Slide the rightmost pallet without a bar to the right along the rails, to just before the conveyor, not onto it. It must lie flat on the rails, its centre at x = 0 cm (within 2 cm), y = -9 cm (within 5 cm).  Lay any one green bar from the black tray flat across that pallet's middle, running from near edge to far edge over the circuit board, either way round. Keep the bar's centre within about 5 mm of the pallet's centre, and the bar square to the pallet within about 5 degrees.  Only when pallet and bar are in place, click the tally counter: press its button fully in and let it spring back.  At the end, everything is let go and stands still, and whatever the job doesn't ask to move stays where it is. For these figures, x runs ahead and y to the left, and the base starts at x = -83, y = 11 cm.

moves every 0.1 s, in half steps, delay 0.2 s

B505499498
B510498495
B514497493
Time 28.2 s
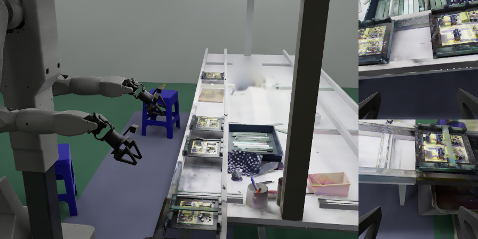C520 R463680613575563480486485402089e316646645 L485679764579562500486518403089e335647775 E500551

B518496492
B519496492
B519495492
B519495492
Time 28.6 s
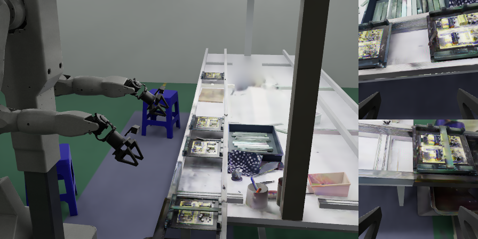C520 R465680611574564479485485402089e318646644 L489679762579562499485518403089e338647774 E500551

B519495492
B519495492
B519495492
B520495492
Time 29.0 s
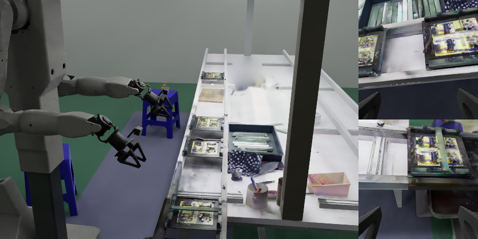C520 R468680607574564478484485403089e322646643 L494679757579562498484518403089e344647772 E500551

B520495492
B520495492
B519495492
B519495492
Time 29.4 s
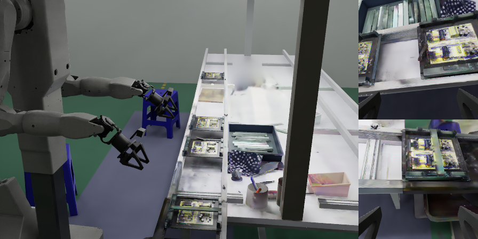C520 R471680603574564477482485403089e325646641 L500679753579562497482518403089e349647770 E500551

B519495492
B519495492
B520495492
B520495492
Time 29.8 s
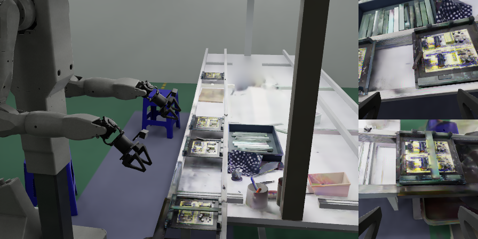C520 R474680599573564475480485403089e329646639 L505679748579562496481518404089e355647768 E500551

B520495492
B519495491
B519495491
B519495491
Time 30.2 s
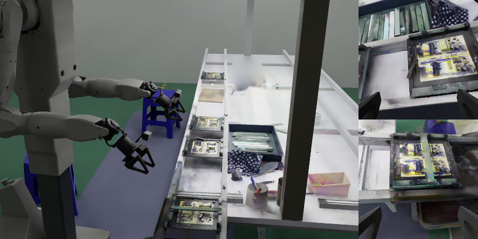C520 R477680594573564474479485403089e332646637 L510679743578562494479518404089e361647766 E500551

B519495492
B519495492
B519495492
B519495492
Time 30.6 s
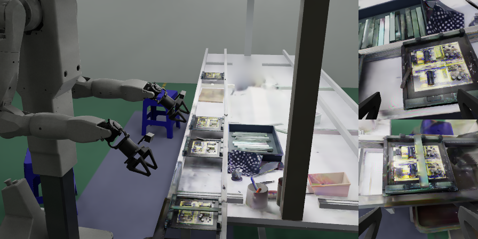C520 R479680590572564473477485404089e336646635 L516679738578562493477518404089e366647763 E500551

B520495492
B520495492
B520495492
B520495492
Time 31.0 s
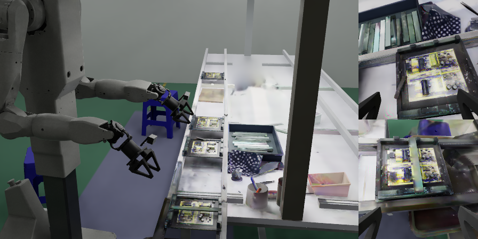C520 R482680586572564472475485404089e339646633 L521679733578562492476518405089e372647761 E500551

B519495492
B519495492
B519495492
B519495492
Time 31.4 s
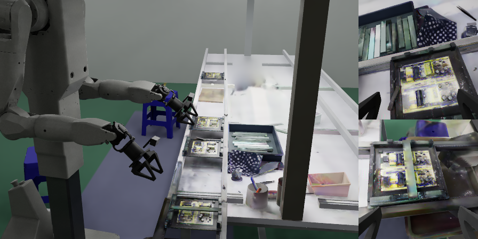C520 R484680581571564470474485405089e342646631 L526679728578562490474518405089e377647758 E500551

B519495491
B520495491
B520495492
B520495492
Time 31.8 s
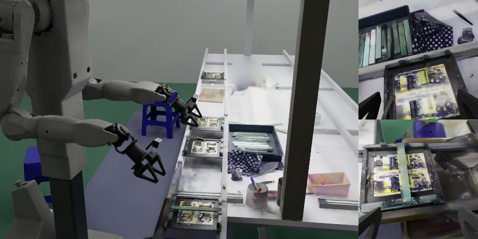C520 R487680577571564469472485405089e346646629 L531679723578562489473518405089e383647756 E500551

B520495492
B519495492
B519495492
B519495492
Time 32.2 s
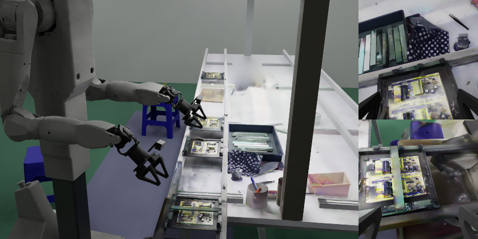C520 R489680572570564468471485406089e349646627 L536679718578562488471518406089e388647753 E500551

B519496492
B520496492
B520496492
B520495492
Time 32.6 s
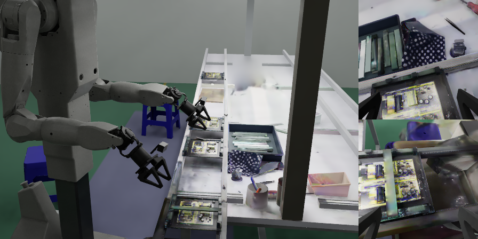C520 R492680568570564467469485406089e352646625 L540679712577562486469518406089e394647750 E500551

B520495491
B519495492
B519495492
B519495492
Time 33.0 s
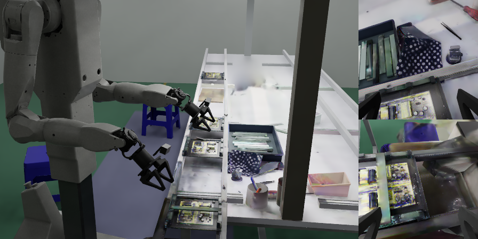C520 R494680563569564466467485407089e356646623 L545679707577562485468518407089e399647747 E500551

B519495492
B520495492
B520495492
B520495492
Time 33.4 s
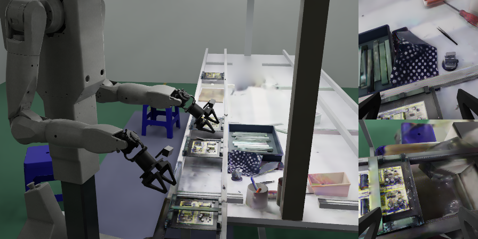C520 R496680559569564465466485407089e359646621 L549679702577562484466518408089e404647744 E500551

B520495491
B519495491
B519495492
B519495492
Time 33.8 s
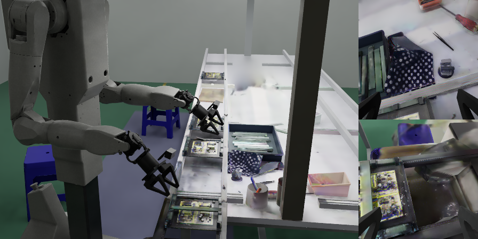C520 R498680554568564463464485408089e362646618 L554679696577562483465518408089e409647741 E500551

B519495492
B520495492
B520495492
B520496492
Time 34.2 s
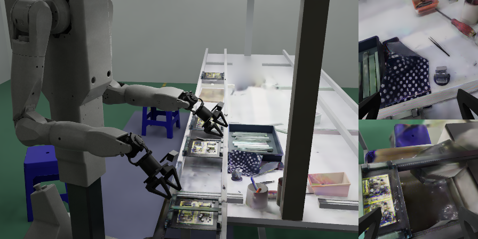C520 R500680549567564462463485408089e365646616 L558679690576562481463518409089e415647738 E500551

B520496492
B519496492
B519495492
B519495492
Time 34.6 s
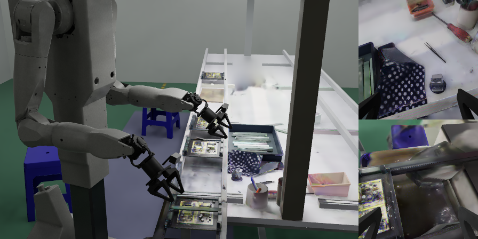C520 R502680544567564461461485409089e368646613 L563679685576562480462518409089e420647734 E500551

B520495492
B520495492
B520495492
B520495491
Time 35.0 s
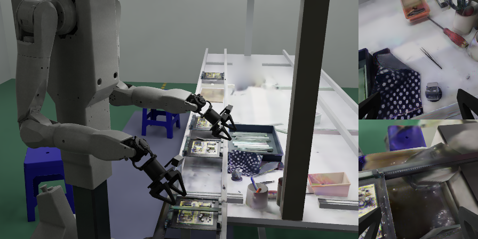C520 R504680540566564460460485410089e371646611 L567679679576562479460518410089e425647731 E500551

B519495492
B519495492
B519495492
B520495492
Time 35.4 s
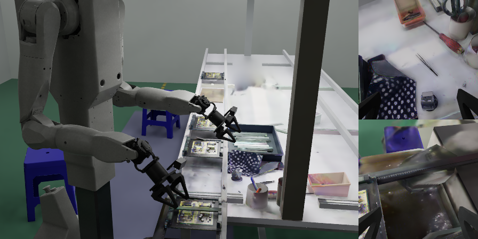C520 R506680535565564459458485410089e374646608 L571679673575562477459518411089e430647727 E500551

B520495491
B520496492
B520496492
B519496492
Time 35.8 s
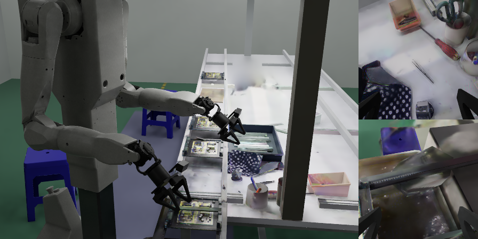C520 R507680530565564458457485411089e377646605 L575679667575562476457518411089e435647724 E500551

B519495492
B519495492
B520495492
B520495491
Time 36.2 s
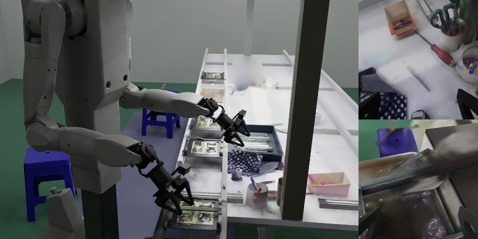C520 R509680525564564457455485412089e380646603 L579679661575562475456518412089e440647720 E500551

B520495492
B520495492
B520495492
B520496492
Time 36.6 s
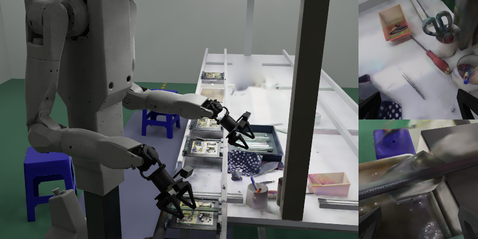C520 R511680520563564456454485413089e383646600 L583679655574562474454518413089e444647716 E500551

B520496492
B515497494
B510497497
B505498498
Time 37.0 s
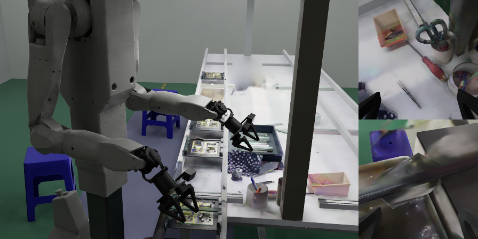C520 R512680515563564455452485413089e386646598 L587679649574562472453518414089e449647713 E500551

hold
hold
E614531
E614531
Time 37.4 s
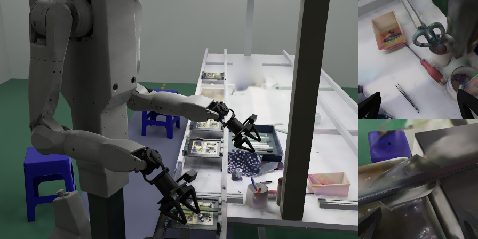C520 R513680514562564454452485414089e387646596 L588679647574562472452518414089e451647711 E503552

E579513
E523499
hold
hold
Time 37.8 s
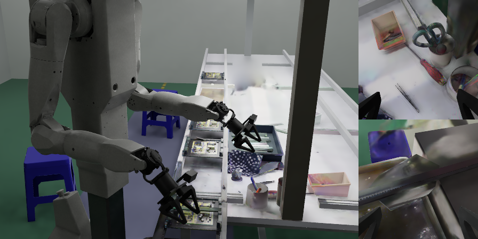C520 R513680514562564454452485414089e387646596 L588679647574562472452518414089e451647711 E523557

L490502517500498502460
L480504535498496502460
L460508569498492504460
L441516594497488508460
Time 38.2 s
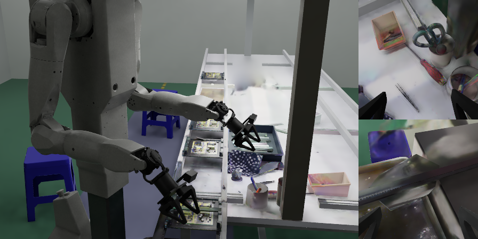C520 R513680514562564454452485414089e387646596 L587678648574561472453518414065e449646712 E523557

L427524611497486510461
L419522616497486510477
L417520617495486511500
L415520619495486511500
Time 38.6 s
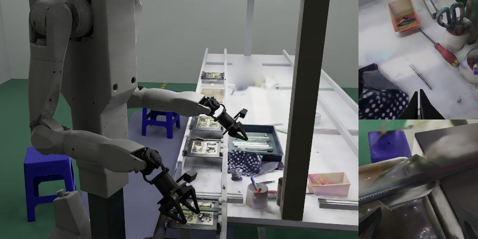C520 R513680514562564454452485414089e387646596 L578679667574564478460515410001e437645720 E523557

L418520621497486510500
L417520619497486510500
L421516616495486509500
L421516618495484509500
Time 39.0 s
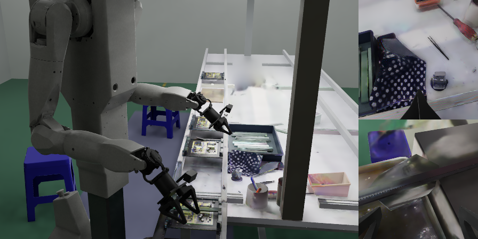C520 R513680514562564454452485414089e387646596 L563682691571568483468510406000e419640728 E523557

L419518618497484510500
L419518616497486510500e426454535
L424514610495486509500e434454536
L426514607497486508500
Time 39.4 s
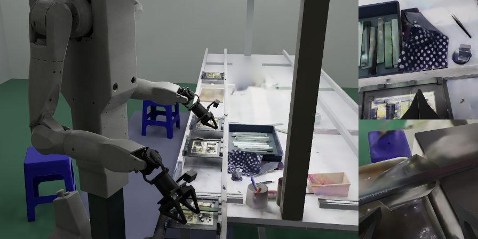C520 R513680514562564454452485414089e387646596 L549685715569572489479505402000e404633734 E523557

L440510590499490506500
L450512568497492506500
L465508544496494504500
L477504531
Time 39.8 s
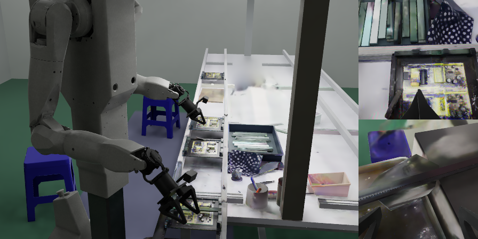C520 R513680514562564454452485414089e387646596 L536686736566575493487503401000e394625739 E523557

L488502516
L495502505
hold
hold
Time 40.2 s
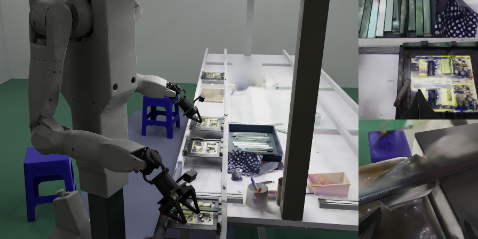C520 R513680514562564454452485414089e387646596 L533687740566575493488501401000e391623740 E523557

hold
L506510517500498502500
L514522535
L528538565501500506500
L540546580501502508500
L551552591503500510500e573520542
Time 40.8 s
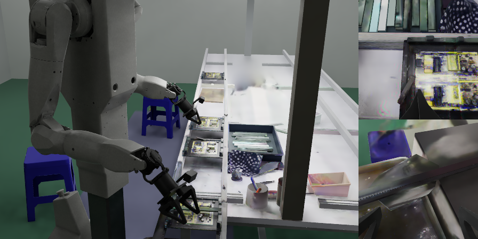C520 R513680514562564454452485414089e387646596 L532691745564577493490500401000e393624741 E523557

L553556586503500510500e577522535
L548562551503500510500
L541568525503502510500
L536566500501502510500
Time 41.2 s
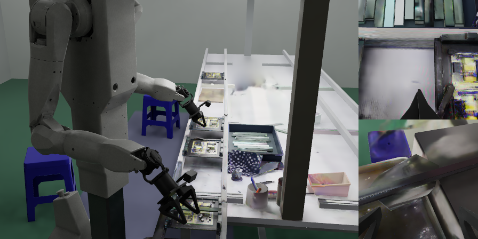C520 R513680514562564454452485414089e387646596 L540702761558581494490500401000e405627749 E523557

L535560490501502508500
L525542473503500506500
L515530460503500506500
L506512447
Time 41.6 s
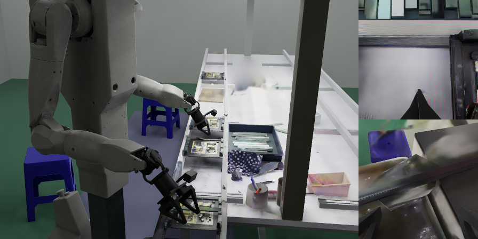C520 R513680514562564454452485414089e387646596 L546714762553585494489500401000e416631750 E523557

L499506438
L492500418
L488502403
L488502379
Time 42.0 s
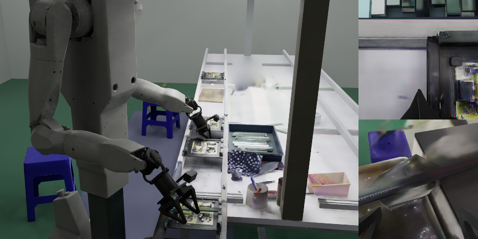C520 R513680514562564454452485414089e387646596 L547717753551586497490503401000e417634745 E523557

L486506367492502501500e482514448
L484504369494502501500e484512450
L485502377
L487500387
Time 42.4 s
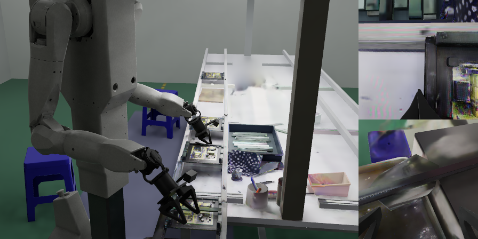C520 R513680514562564454452485414089e387646596 L545717733552585497489503401000e414636735 E523557

L488500381
L487502375494500501500
L487502375494502501500e497508456
L487502377e500506466
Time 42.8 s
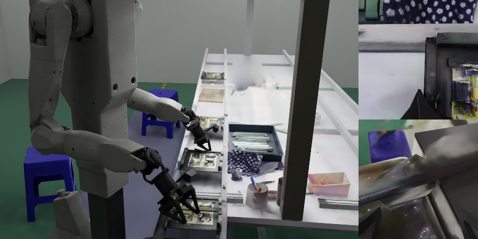C520 R513680514562564454452485414089e387646596 L543717712553585498490504401000e411639725 E523557

L485502377494502503500
L489498391
L490498382e507508457
L488500379494502501500e513508476
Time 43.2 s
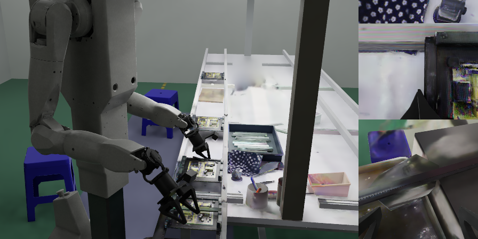C520 R513680514562564454452485414089e387646596 L540717691552585497490503401000e410640716 E523557

L489502393494504501500
L497500442
L502498466
L501498476e514504514
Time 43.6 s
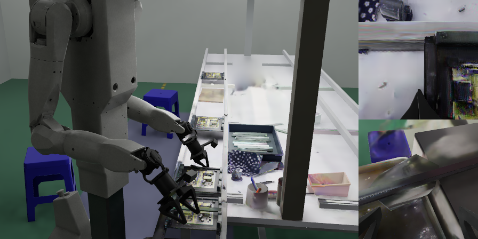C520 R513680514562564454452485414089e387646596 L537717669552586495489501401000e411641709 E523557

L500500482e515504522
L500502484494504503500
L505500505
L504500504
